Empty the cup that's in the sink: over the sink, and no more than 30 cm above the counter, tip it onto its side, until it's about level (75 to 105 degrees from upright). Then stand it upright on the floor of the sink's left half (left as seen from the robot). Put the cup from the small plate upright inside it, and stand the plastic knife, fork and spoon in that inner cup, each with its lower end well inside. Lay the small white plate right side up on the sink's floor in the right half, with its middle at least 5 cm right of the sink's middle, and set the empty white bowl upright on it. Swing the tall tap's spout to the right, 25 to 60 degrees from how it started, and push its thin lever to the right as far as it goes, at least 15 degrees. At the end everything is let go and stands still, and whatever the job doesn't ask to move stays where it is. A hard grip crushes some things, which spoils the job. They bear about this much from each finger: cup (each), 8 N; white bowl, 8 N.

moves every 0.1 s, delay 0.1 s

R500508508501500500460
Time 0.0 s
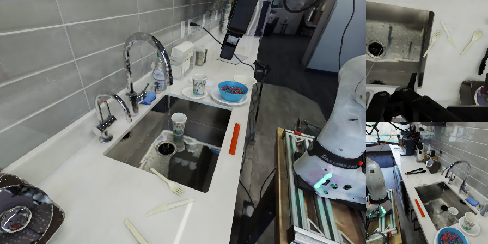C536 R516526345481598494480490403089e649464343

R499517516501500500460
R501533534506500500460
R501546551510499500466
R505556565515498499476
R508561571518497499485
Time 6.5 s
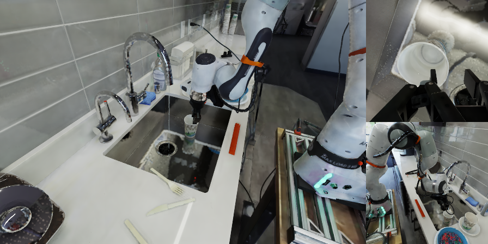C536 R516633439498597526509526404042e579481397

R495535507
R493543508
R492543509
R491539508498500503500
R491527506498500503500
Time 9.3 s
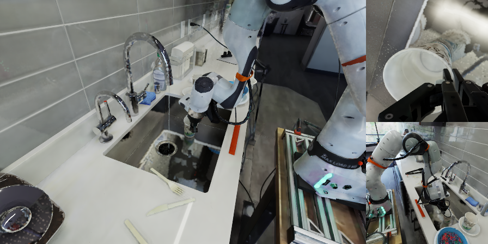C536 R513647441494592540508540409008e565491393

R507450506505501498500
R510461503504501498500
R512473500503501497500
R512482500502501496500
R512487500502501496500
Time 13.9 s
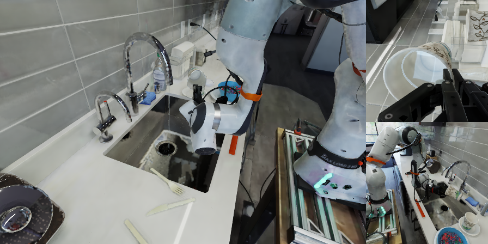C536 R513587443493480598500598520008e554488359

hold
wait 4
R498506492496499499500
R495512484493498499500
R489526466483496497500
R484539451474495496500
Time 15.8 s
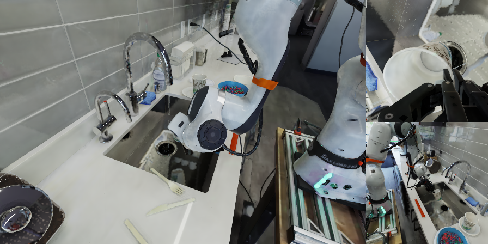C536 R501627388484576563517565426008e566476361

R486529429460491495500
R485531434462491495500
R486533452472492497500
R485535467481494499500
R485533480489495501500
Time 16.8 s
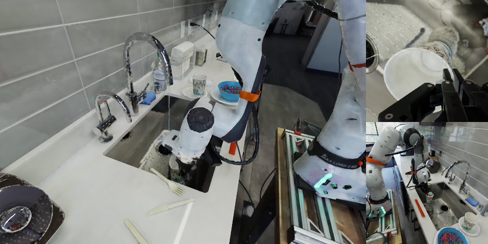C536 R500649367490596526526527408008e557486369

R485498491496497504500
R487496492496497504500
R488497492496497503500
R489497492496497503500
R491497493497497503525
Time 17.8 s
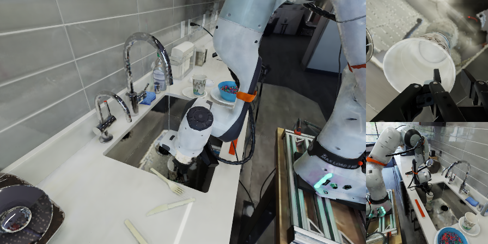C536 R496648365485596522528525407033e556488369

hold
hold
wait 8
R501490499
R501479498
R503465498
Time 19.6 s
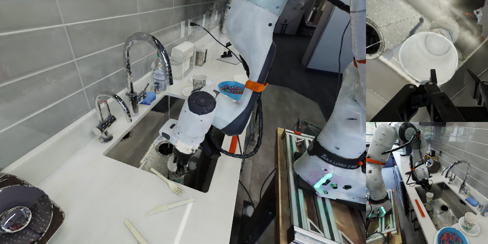C536 R498634369486596522523525406042e566478369

R543463581504511494500
R542465584504511494500
R538465583503511495500
R535466581502510495500
R531465581502510496500
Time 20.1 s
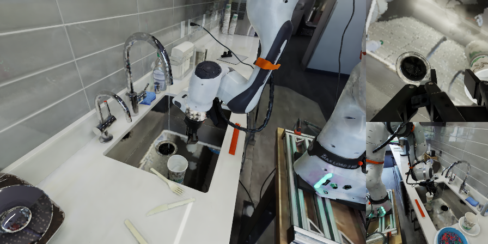C536 R509623400493596527509527404042e579470374

R529465580501509496500
R526464579501509496500
R522463580500509496500
R518463580500508496500
R515463580499508496500
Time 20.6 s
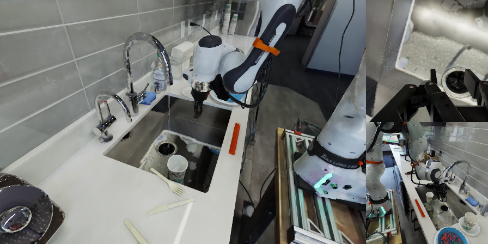C536 R516611432499596529496529404042e588467377

R512463579499508497500
R510463578498508497500
R507464578497508497500
R504465578496507498500
R500472573495506498500
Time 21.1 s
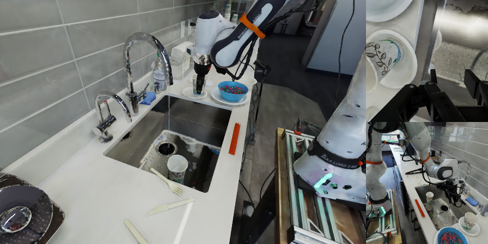C536 R520596462503595530484530406042e591467382

R498479569495506499500
R496492553495504499500
R496502539495502499500
R496507522495500499500
R497508510495499499500
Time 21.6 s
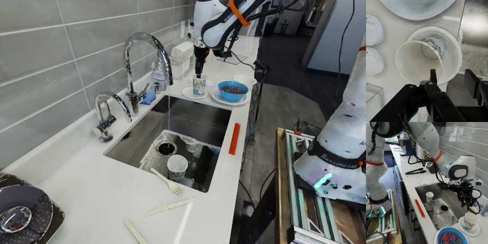C536 R520589482505596529477529407042e589470388

R498505503495499499500
R500502500496499499500
R500501499496499499500
R501501498496499499500
R500501499496499499500
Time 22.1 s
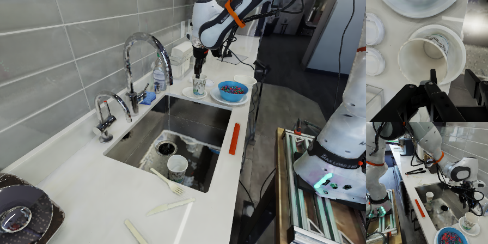C536 R520590483505596527477528407042e588472390

hold
hold
hold
hold
hold
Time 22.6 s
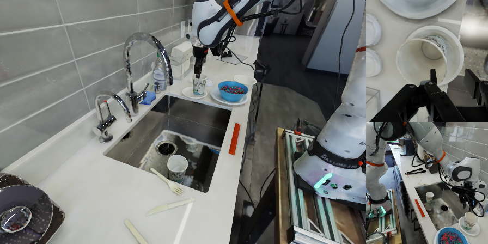C536 R519591483506597525478525406042e588473391

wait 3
R502508501
R504518504
R505529507500499500500
R504538510
R502537512
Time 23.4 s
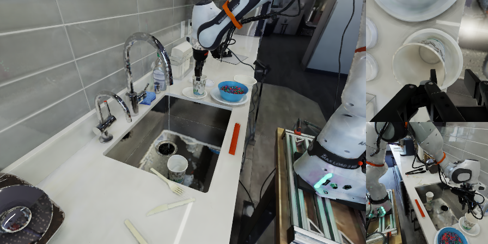C536 R521597483507597522478523405042e587475393

R500533514
R498520513
R497510511503499501500
R497502510503499501465
R498499508504499501465
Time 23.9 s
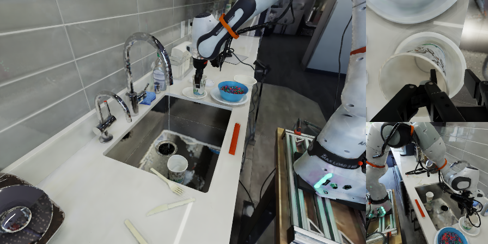C536 R521605485507598521478522405041e585479398

R499499507503499501468
R500500506503499500478
R500500505503499500488
R499501503
R499501501
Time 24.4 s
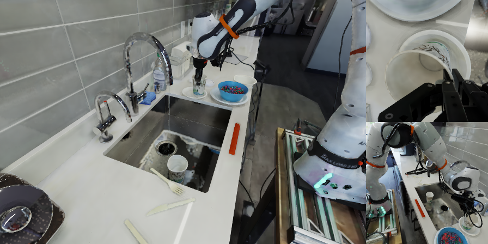C536 R521605487506597523479524405008e584479398

hold
R499501498
R500500498
hold
hold
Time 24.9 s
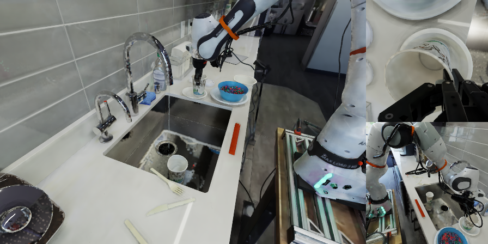C536 R521605487506597524479525405008e584479398

hold
R501499499504500499500
R501498500509500498500
R501497498513500497500
R501496496514500497500
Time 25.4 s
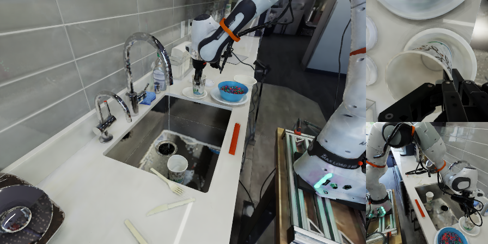C536 R521605488508595532479533408008e583479396

R502489495511500498500
R504482496508500499500
R505470497501500500500
R506460498495501501500
R507458497491501502500
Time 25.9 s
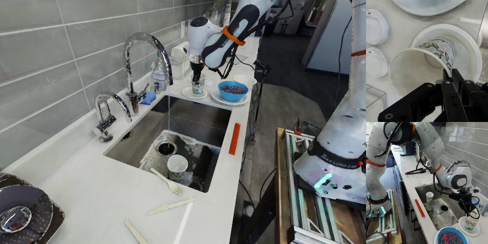C536 R519601488508591541480541411008e581477393

R508460495488500501500
R507472495490499500500
R505483495493499499500
R504493494495499498500
R503498493495499498500
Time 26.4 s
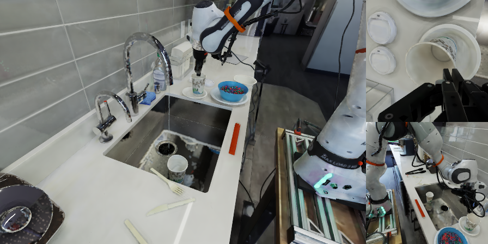C536 R520592489507594535478535409008e586473391

R502498493495499498500
R503497494495499499500
R502496497497499499500
R502496499
R501496500
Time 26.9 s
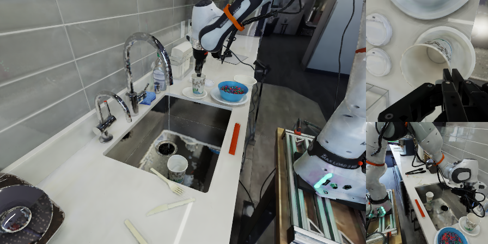C536 R521592487508595531479532408008e586473391

R500498499
hold
hold
hold
hold
R497501499496500501534
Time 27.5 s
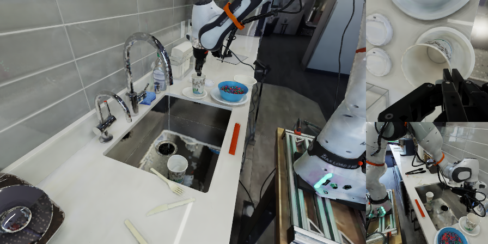C536 R521591487508595531479532408008e587473391

R493502498492501502534
R494501499493501502533
R494502503496500501523
R496504504498500500514
R496506504499500500505
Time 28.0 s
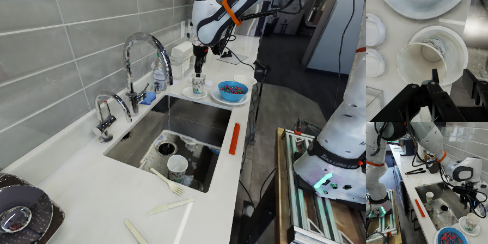C536 R520590485506597525478525406043e587473391

R496506504
R496506504
R497506504
R498504504
R498502503
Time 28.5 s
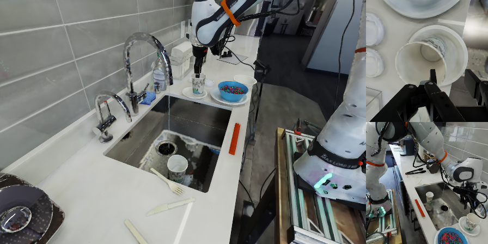C536 R519591486506597524478525406043e586474392

hold
hold
hold
hold
R501499499
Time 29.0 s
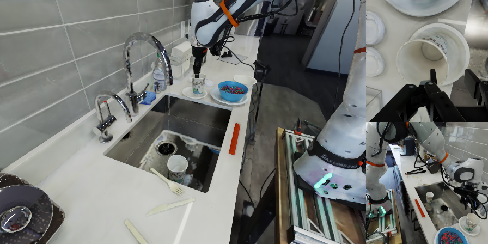C536 R519592487506597524478525406043e586475393

R502499499
R502499499
R501499499
R501499498
R501499498
R502509501
R503518503
R504530506
R503540510
R501540512
R500536514503499501500
R498524513503499501500
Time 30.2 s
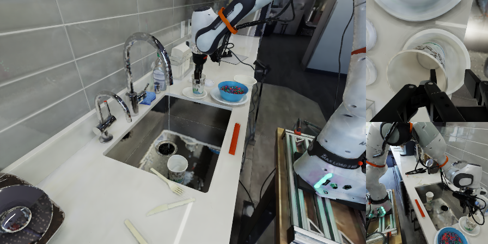C536 R521603487507597521478522405043e584478396

R496512512504499501500
R495504511504499501465
R496501510504499501465
R496501510504499501467
R497502509504499501477
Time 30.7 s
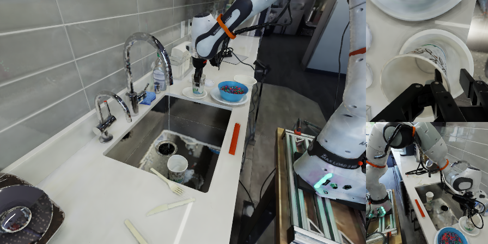C536 R521605488506597522478523405021e583480398

R498503507503500501487
R499503505
R499503502
R498501501
hold
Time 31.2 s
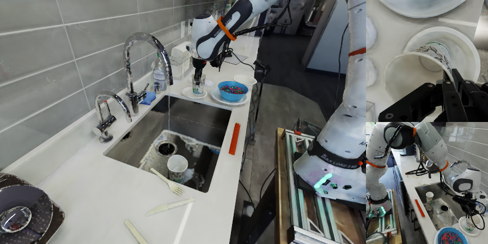C536 R521606490506597524478525406007e583481399

hold
hold
hold
hold
R502499499504500498500
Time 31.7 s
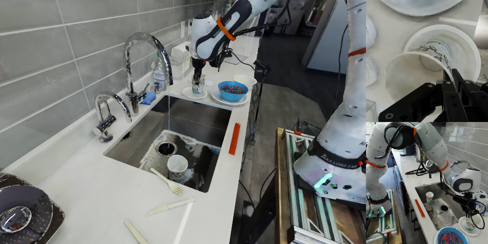C536 R520606490505597525478525406007e582481398

R501498500508500497500
R501498499513500497500
R500499496515500497500
R502493494511500498500
R504487493507500499500
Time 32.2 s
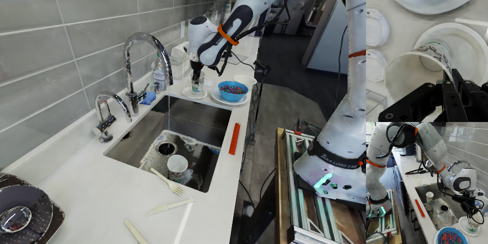C536 R519605492510591539479540411007e579480396

R505473494500500501500
R507462495495500502500
R509459493491500502500
R510461491488499502500
R509473490490499501500
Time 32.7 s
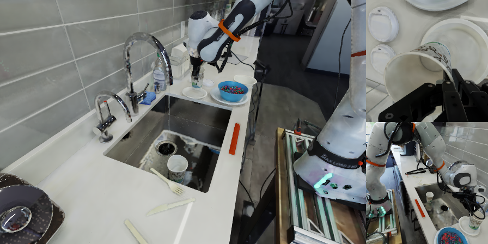C536 R518596493508592538477539411007e580478393

R507484490492499500500
R506494489494499499500
R505499489495498499500
R504499490495498499500
R505499491495499499500
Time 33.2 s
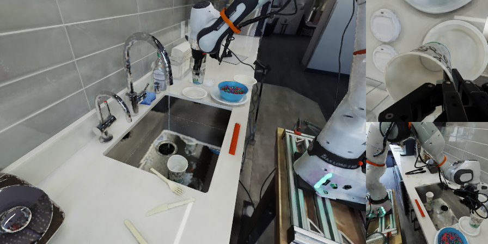C536 R519593492507594534478535409007e583475392

R505497493496499499500
R504496496
R502496497
R501497498
R501499498
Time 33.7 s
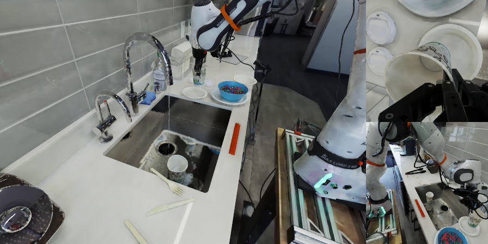C536 R520592491508595531479532408007e584475392

hold
R501502499
R501502499
hold
hold
hold
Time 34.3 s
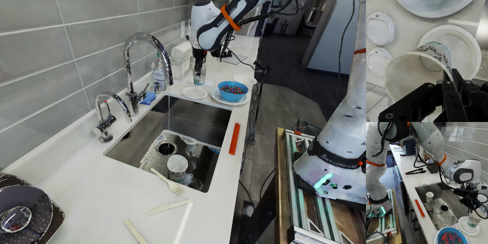C536 R520592490508595531479532408007e585474391

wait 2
R499499491501499501500
R499500480500498501500
R498503458500495501500
R496505440500493501500
R495508423501490501500
R495509413501489501500
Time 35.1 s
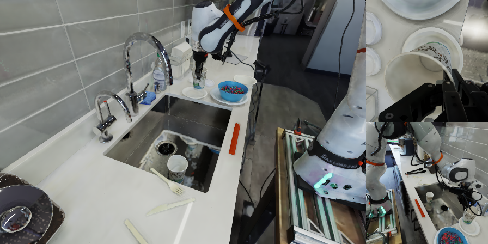C536 R519594476506596529485530406007e587471386

R495510409501489502500
R496510408501489502500
R495510409501489502500
R494510410501489502500
R491510411501489503500
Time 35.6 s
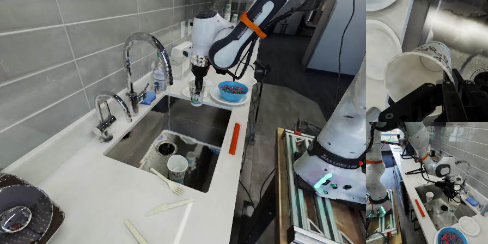C536 R517600441502596528500528404007e591465374

R489510413501489503500
R487510414500489503500
R486510414500489503500
R484510414500489503500
R482510415500489503500
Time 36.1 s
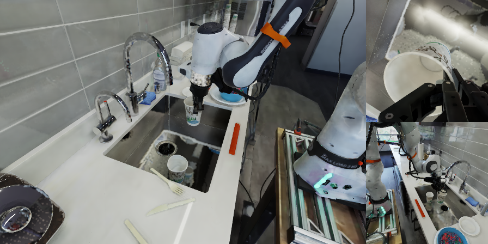C536 R512605407498596526515526405007e593462365

R479510415500489503500
R477511416500488503500
R476511421499489503500
R475513426499490503500
R478515444499492502500
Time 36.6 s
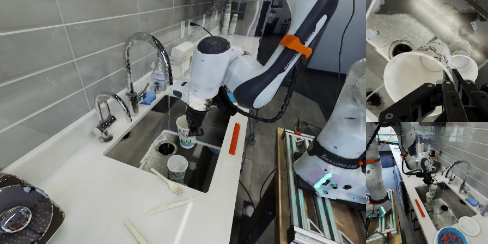C536 R506608375492597525529526408007e591462360

R480517459499495502500
R482514478499497501500
R484511490
R485509496
R487507497
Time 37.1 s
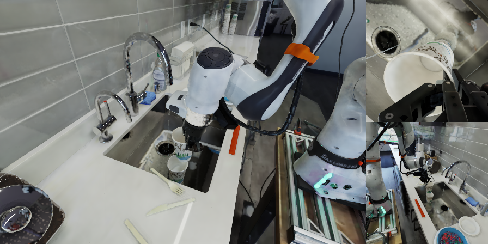C536 R504610366491597524533526409007e588463358

R488506497
R490506497
R492505497
R495503498
R498501499
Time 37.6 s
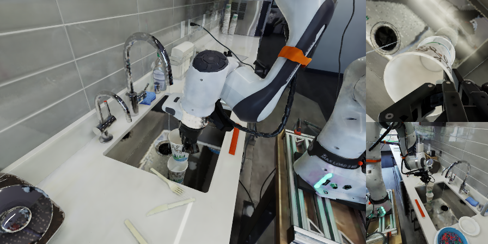C536 R501612365490597524533526409007e585464359

hold
R501498501
R502498501
R502498501
R502498501
R502498500
R502498500
R502498500
R502498500
R502505501501500501500
R501513502
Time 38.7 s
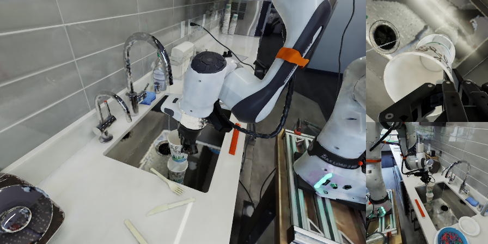C536 R501613365490597524533526409007e583465360

R502528501
R501541500
R500552498
R497558498
R494555498
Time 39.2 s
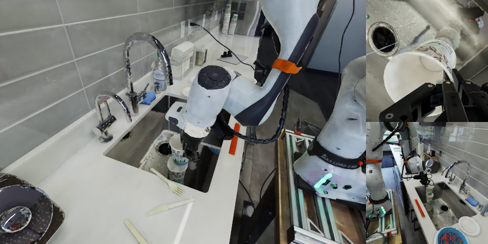C536 R503623366488596525533528410007e577468361

R492551498
R492542498
R492535499
R491523499
R492515500
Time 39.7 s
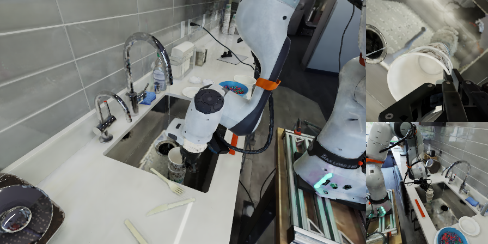C536 R503635365489596525533527410008e566476363

R493510500500501500522
R495508500500501500522
R496507500500501500520
R496507500500501500511
R496506500
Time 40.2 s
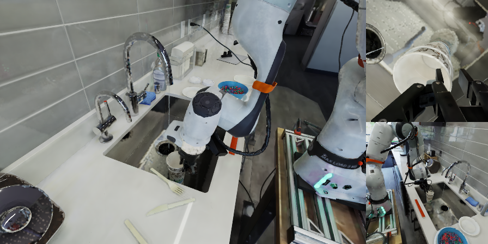C536 R502636365489596525533527409030e564477363

R497505500
R498503500
hold
hold
hold
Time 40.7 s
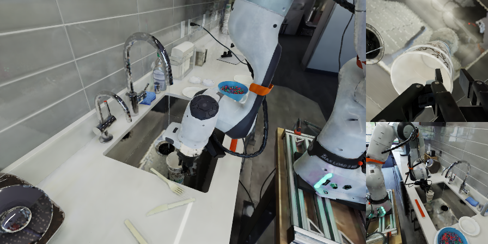C536 R501638365489596525532527409030e563479363

hold
hold
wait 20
R500490499
R501480497
R500463494500501500507
